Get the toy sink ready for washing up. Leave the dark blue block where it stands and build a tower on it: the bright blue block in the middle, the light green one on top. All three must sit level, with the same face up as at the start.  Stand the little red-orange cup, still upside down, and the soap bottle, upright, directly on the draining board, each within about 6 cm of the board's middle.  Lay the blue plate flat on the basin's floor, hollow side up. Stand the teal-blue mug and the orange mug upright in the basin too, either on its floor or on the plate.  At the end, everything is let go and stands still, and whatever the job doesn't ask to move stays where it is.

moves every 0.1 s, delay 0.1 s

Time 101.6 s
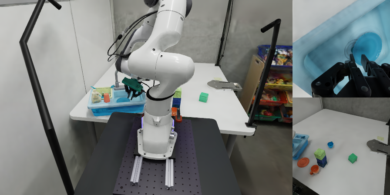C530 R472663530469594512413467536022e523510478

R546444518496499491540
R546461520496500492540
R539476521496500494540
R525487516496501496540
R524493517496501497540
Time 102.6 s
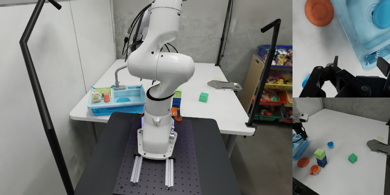C530 R501645546483598508407481532084e519497464

R530509524495500497500
R524508521496500497500
R525510522496500497500
R526511523496500497500
R530512525496500497500
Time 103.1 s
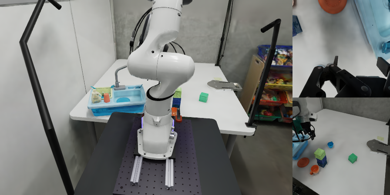C530 R514647554487599506406486531084e523501469

R524510521496500497500
R525513522496500497500
R526514523496499497500
R530516525496499497500
R524514522497499497500
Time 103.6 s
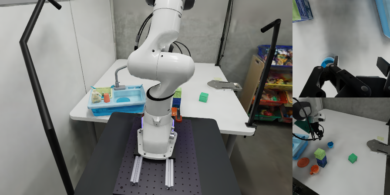C530 R526650561491600504405491531084e525506474

R525517522497498497500
R526519523497498497500
R528520524496498497500
R524518521496498497500
R519519518497498497500
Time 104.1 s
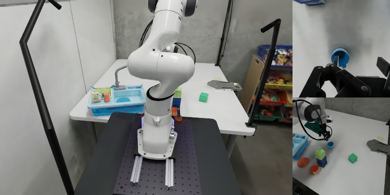C530 R538656569496600502405496529084e528514480

R514519514497499498500
R510519511497499498500
R508516509497499498500
R506513508497499498500
R504511507498499499500
